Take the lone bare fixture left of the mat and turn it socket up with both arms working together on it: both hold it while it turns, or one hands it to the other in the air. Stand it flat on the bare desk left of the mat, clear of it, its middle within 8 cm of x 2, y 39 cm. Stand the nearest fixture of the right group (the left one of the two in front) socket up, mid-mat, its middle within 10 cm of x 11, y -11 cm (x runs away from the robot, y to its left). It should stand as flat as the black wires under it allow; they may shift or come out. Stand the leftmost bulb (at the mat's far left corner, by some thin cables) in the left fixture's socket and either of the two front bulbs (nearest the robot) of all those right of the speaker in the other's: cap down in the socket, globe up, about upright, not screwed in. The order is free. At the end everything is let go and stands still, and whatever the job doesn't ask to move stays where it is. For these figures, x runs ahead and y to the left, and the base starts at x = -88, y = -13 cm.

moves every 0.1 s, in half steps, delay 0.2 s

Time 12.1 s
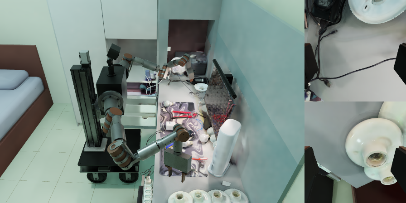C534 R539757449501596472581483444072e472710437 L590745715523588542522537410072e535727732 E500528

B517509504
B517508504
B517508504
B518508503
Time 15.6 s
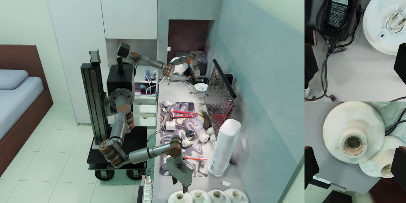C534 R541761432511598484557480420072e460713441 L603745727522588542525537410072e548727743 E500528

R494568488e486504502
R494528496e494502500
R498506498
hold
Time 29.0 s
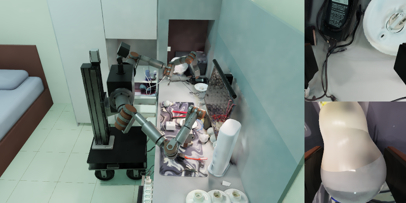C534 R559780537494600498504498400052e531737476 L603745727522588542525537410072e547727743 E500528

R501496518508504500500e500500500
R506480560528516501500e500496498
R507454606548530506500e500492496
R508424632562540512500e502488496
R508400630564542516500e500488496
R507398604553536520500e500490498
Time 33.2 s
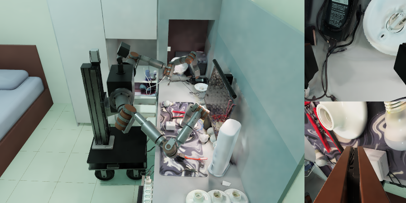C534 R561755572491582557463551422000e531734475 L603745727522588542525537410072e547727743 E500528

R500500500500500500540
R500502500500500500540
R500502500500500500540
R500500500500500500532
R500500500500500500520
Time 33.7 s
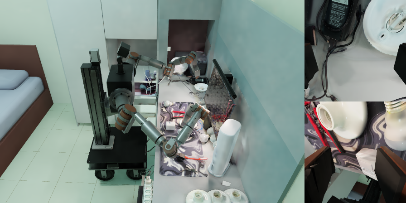C534 R561755572492582557463551422052e531734475 L603745727522588542525537410072e547727743 E500528

hold
hold
hold
hold
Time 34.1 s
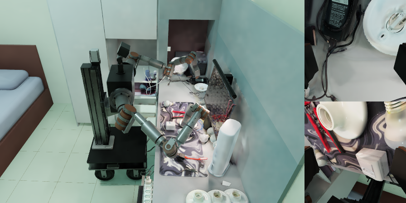C534 R561755572492582557463551422072e532734476 L603745727522588542525537410072e547727743 E500528

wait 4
R494502506498498500500e506498506
R477510519488496502500e517490521
R457520533476494499500e535478539
R445524538466490493500e544464555
R439526534458490487500e552446570
R443524522453492476500e551426580
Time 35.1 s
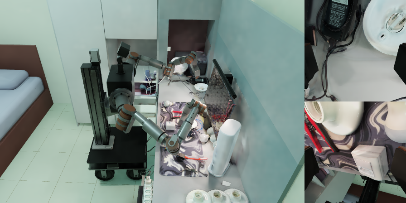C534 R553760577491590543466537414072e537728483 L603745727522588542524537410072e548727743 E500528

R458518503449496466500e545408586
R476508485449498456500e535394587
R497496470452500448500e523388585
R515482460460502447500e510390576
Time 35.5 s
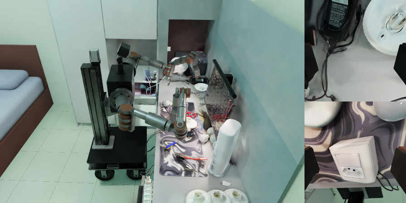C534 R544765578511599507473510404072e545712498 L603745727522588542525537410072e547727743 E500528

R523472463468502451500e498402562
R523470469477502459500e494424550
R517478481487500474500e493454528
R506492492494500490500e498482510
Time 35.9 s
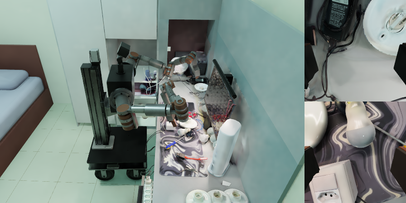C534 R548761570545588483471496404072e547694511 L603745727522588542525537410072e547727743 E500528

hold
hold
hold
hold
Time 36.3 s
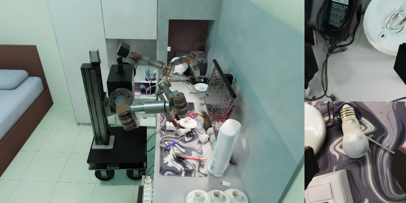C534 R549760569548585481471495404072e547691513 L603745727522588542525537410072e547727743 E500528

R512524498500498502500e500510492
R536576489496490504500e503532478
R551614476490484504500e505546468
R539598471490488504500e503540476
R517546483494496502500e500518488
R504510494
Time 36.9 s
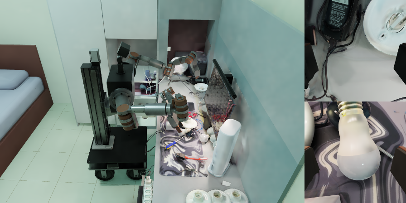C534 R557778565548585481480489403072e547696510 L603745727522588542525537410072e547727743 E500528

hold
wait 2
R500500500500500500495
R500500500500500500495
R500500500500500500490
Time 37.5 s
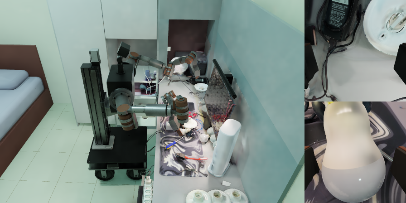C534 R558779565548585480480489403069e547698509 L603745727522588542525537410072e547727743 E500528

R500500500500500500490
R500500500500500500490
R500500500500500500490
R500500500500500500490
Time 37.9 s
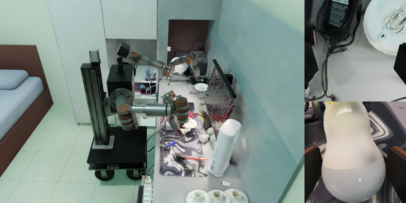C534 R558779565548585480480489403056e547698509 L603745727522588542525537410072e547727743 E500528

R500500500500500500490
R500502500500500500495
R500502500500500500495
R500500500500500500495
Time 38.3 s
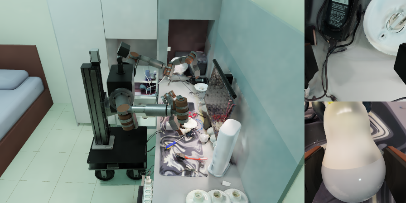C534 R558779565548585480480489403052e547698509 L603745727522588542525537410072e547727743 E500528

R500500500500500500505
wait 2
R500494508508506504500e496502488
R501474532530520513500e491504466
R508444558553536520500e482506441
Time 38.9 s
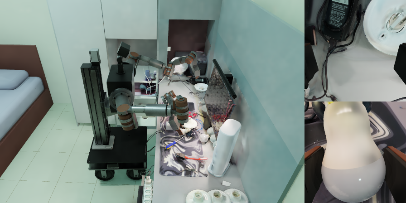C534 R558778565547586481479490403052e547698506 L603745727522588542525537410072e547727743 E500528

R522408573567546522500e476508429
R530380571571544522500e472508429
R532378553565536518500e472506437
R525412527544524511500e479504457
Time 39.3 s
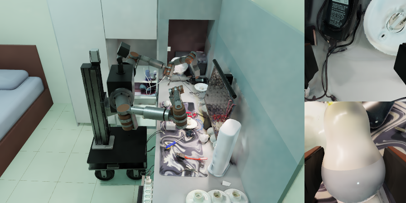C534 R561760580531594512450527417052e543699496 L603745728522588542525537410072e547727743 E500528

R512464506516510505500e493502484
R502494502
hold
hold
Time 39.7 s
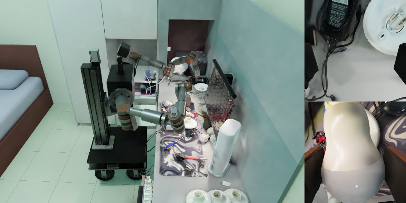C534 R564749584528592527440539430052e540700489 L603745727522588542525537410072e547727743 E500528

hold
R496504506504500504500e500508498
R485512522512500514500e502526496
R471522539523502527500e506550494
R460528555535504539500e504574490
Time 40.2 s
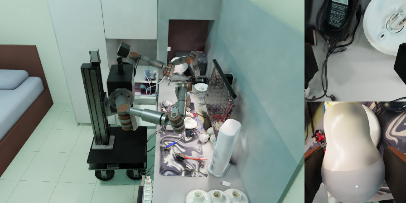C534 R562750586524592530439538431052e540703489 L603745727522588542525537410072e547727743 E500528

R460524563542508547500e498590486
R466514563548516554500e493602482
R480502557552522560500e483610477
R498494546554526562500e471612475
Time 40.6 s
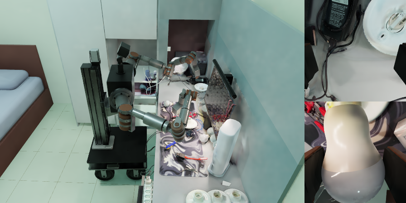C534 R554753600497582557422535447052e540719486 L603745727522588542525537410072e547727743 E500528

R523488529552532560500e461606471
R546490508548536556500e453596470
R560496490542536551500e449584470
R567504476535536545500e451570472
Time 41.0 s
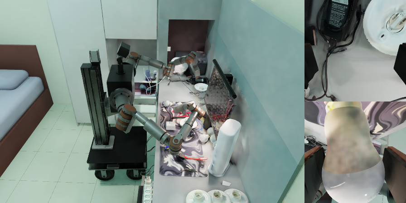C534 R558749607485548586403512477052e533740481 L603745727522588542525537410072e547727743 E500528

R563506468529532537500e455556476
R549510470521524527500e465540481
R531512479511514516500e478522489
R512506492504506506500e492508496
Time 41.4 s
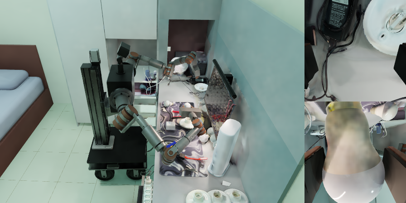C534 R571749602496525597401486500052e525752477 L603745727522588542525537410072e547727743 E500528

hold
hold
hold
hold
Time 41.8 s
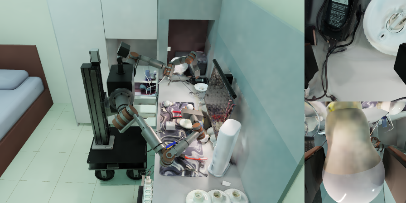C534 R573750601498523597401484502052e523754475 L603745727522588542525537410072e547727743 E500528

R500512494e496504498
R500534486e486514494
R501540484e484516493
R500522490e492510498
R500506498
hold
